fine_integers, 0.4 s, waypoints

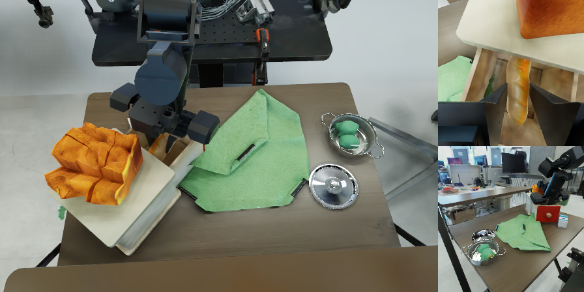R 526 -73 75, 42 -22 -88, -38 -92 5, 26. Camera 776 36 563, -45 0 -89, 0 100 0
52608,-7261,7507,28639,-5472,7072,2605

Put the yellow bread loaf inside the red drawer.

52651,-7297,6770,27807,-8472,7340,3902
